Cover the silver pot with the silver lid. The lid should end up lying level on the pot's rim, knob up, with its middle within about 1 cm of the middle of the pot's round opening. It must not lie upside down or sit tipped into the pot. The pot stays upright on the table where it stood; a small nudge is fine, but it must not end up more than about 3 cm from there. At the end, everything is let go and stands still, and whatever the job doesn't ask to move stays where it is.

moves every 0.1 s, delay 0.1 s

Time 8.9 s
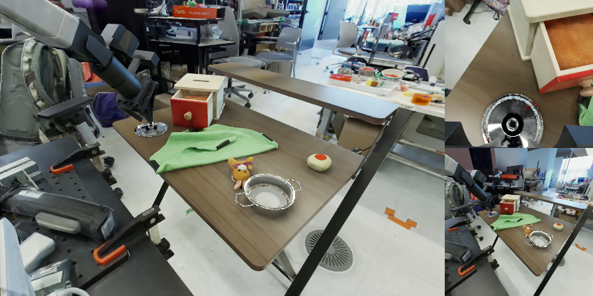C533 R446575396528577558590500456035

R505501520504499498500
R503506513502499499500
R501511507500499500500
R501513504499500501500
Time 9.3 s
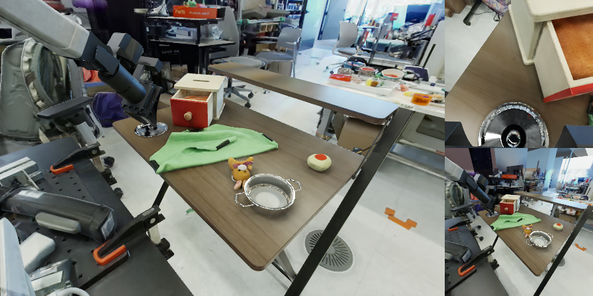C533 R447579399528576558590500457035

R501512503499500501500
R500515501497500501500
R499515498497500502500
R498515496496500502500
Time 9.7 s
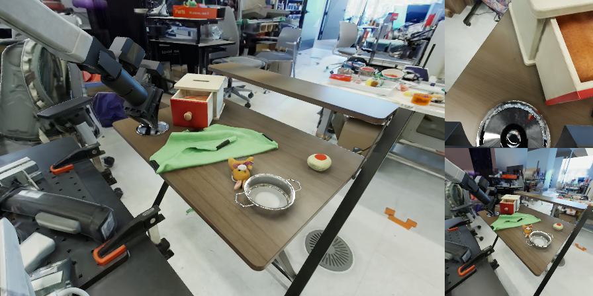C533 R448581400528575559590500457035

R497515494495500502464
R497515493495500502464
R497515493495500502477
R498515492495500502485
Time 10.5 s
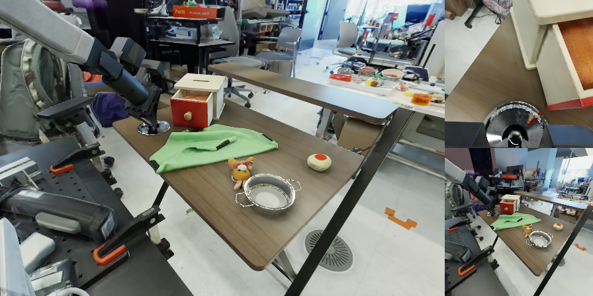C533 R448581402528574560591500457016

R499478495500501500490
R499461496502501499490
R498443492503501498490
R496425488504501498490
R495416487505501497490
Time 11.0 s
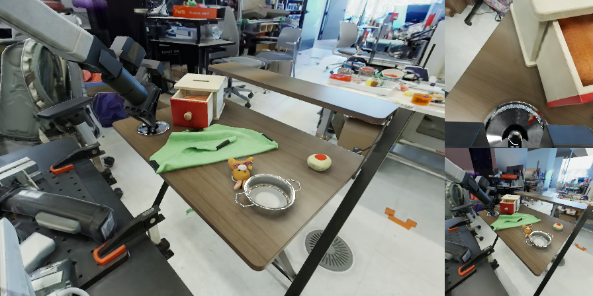C533 R447580401528576559591500457016

R496414489507501497490
R498432493507501497490
R499453494505501498490
R499468495503501498490
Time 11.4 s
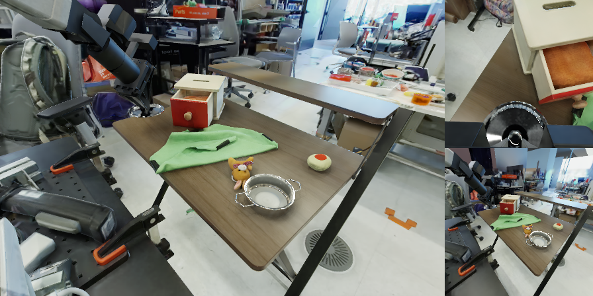C533 R446564398528575560591500457016

R499471495503501498490
R500470498505501498490
R501469499505501497490
R502468500506501497490
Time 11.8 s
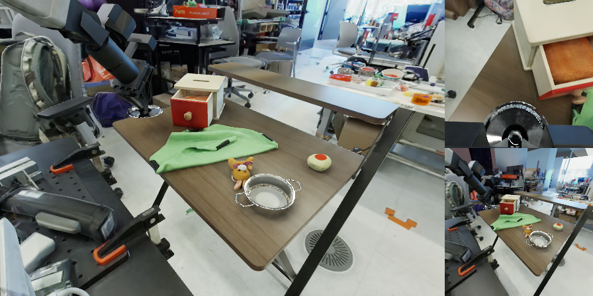C533 R445565396527576559591500457016

R502468503506501497490
R502475504505501498490
R502487503503501499490
R501499501
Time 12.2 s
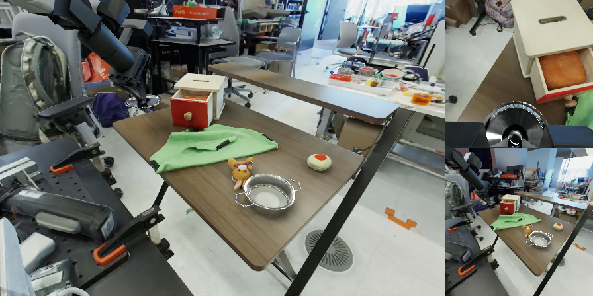C533 R445557396529573562591500457016

R501502501
R501502501
R501502501
R501502501
R501502501
R501502501
R501502501
R501502501
R501502501
R508502498500501500490
R515501494500503500490
R531500486500507500490
R546500478500510500490
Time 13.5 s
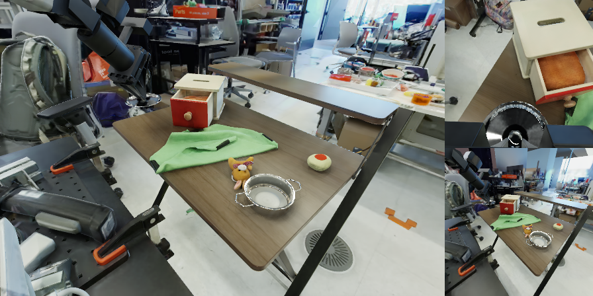C533 R446556396530573562590500457016

R564499465500515500490
R574497457499517500490
R576497449499518500490
R575497445499519500490
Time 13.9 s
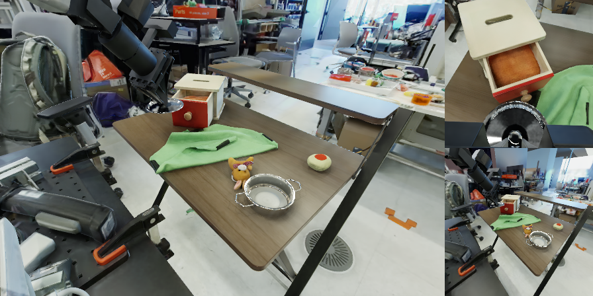C533 R466556385539572557582500443016

R571499440499519500490
R568501436499519501490
R564502432499519501490
R561503429499519501490
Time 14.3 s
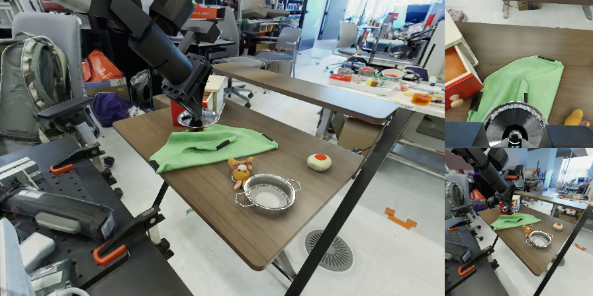C533 R489555365551572547567500426016

R555506428498518501490
R550508428498518502490
R541509435498515502490
R534512442498513502490
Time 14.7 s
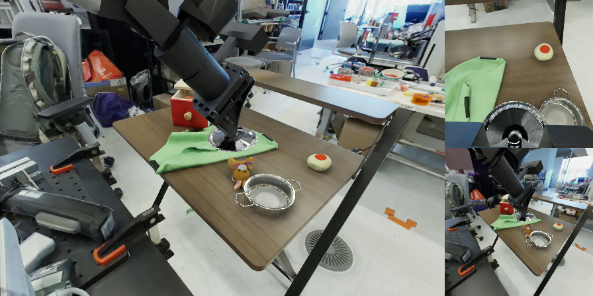C533 R508554341560572535550500413016

R522514456498510503490
R515515468498507503490
R508513483499503502490
R504511493
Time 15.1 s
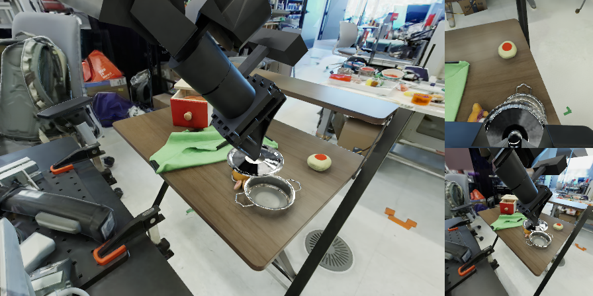C533 R515555327564572527539500408016

R502510497
R502510497
R502510498
R502510498
R502509498
R502506498
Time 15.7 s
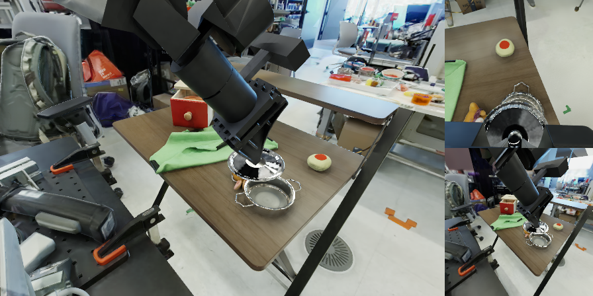C533 R516556326563573527539500408016

R502501499
R502498500
R501497501
R501497501
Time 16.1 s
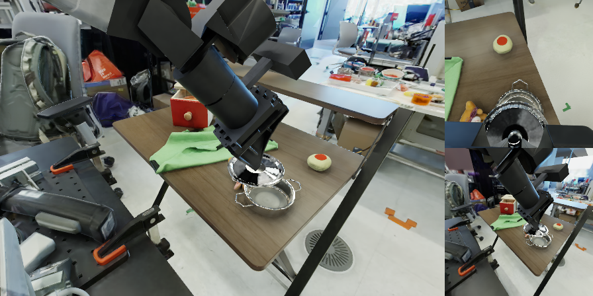C533 R516559325562574526538500408016

R501497501
R501497501
R501497501
R502497501
R501497501
R501498501
R501499500
hold
R508502503
R516506505500500498490
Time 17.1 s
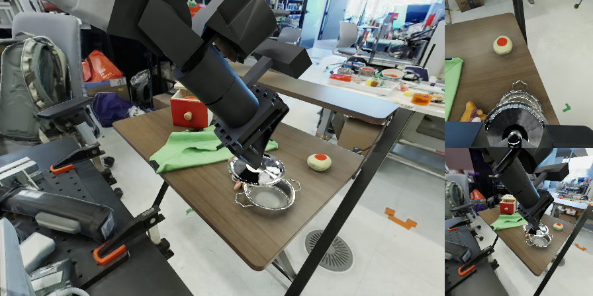C533 R516558325563574526538500408016

R523514507
R523525506500501500490
R517531503
R511530500
